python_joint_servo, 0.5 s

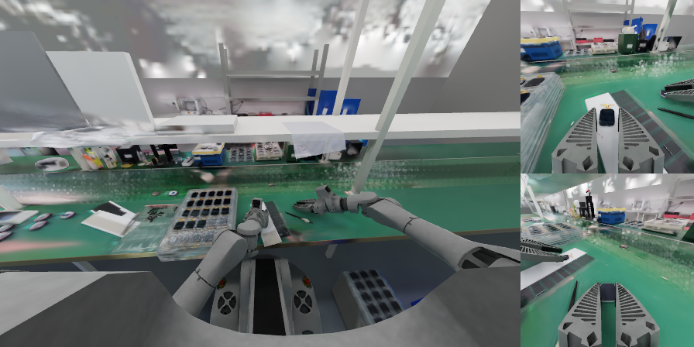R joints -68 -50 -29 -80 33 -12 40, 370 -190 16, 55 65 -53, 76 -65 0, 33. L joints 89 12 32 -116 -26 43 36, 320 19 25, 84 -12 -52, -15 -99 -1, 50. Base. Camera -239 23 594, 86 -1 -52, -1 -100 -1
right.servo_j([-1.183, -0.877, -0.500, -1.390, 0.573, -0.217, 0.702])
right.gripper.move(0.033)
left.servo_j([1.548, 0.212, 0.559, -2.029, -0.461, 0.759, 0.635])
left.gripper.move(0.050)
base.move(0.000, 0.000, 0.000)

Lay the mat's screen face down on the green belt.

right.servo_j([-1.184, -0.861, -0.424, -1.435, 0.737, -0.362, 0.694])
right.gripper.move(0.027)
left.servo_j([1.556, 0.182, 0.421, -2.121, -0.596, 0.817, 0.579])
left.gripper.move(0.051)
